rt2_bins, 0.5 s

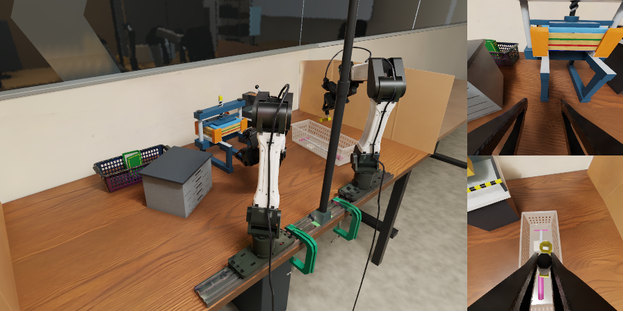R 327 -450 202, 63 -14 -77, -22 -98 0, 18. L 356 29 117, 94 9 -34, 10 -100 0, 50. Camera -414 679 646, 69 -55 -47, -62 -78 -1

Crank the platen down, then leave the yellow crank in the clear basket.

0 133 121 87 123 122 128 255 128 128 128 128 128 128 118
